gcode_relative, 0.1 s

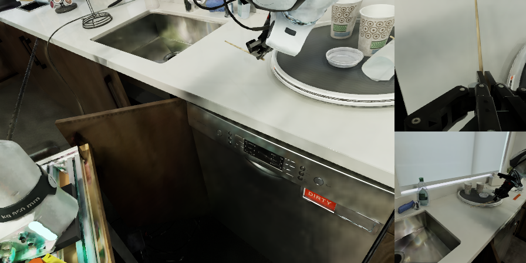R 640 54 860, 1 67 -75, 100 -2 -1, 4. Camera 274 -494 1207, 20 72 -67, 90 -41 -17

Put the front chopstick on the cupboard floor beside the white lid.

G91 G1 X-6.1 Y5.1 Z0.3 A-0.2 B0.1 C1.4 S0.4
